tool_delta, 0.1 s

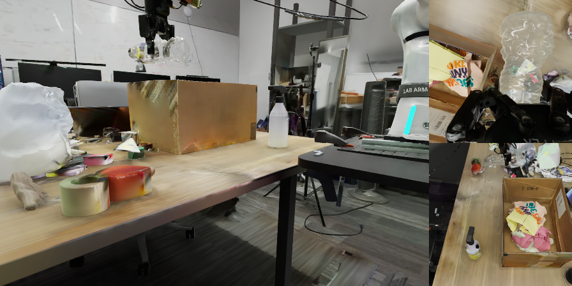R -173 -133 812, -1 100 2, -44 1 -90, 65. Camera 199, 0 18 98, 100 0 0

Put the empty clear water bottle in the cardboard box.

R484461501498496507460
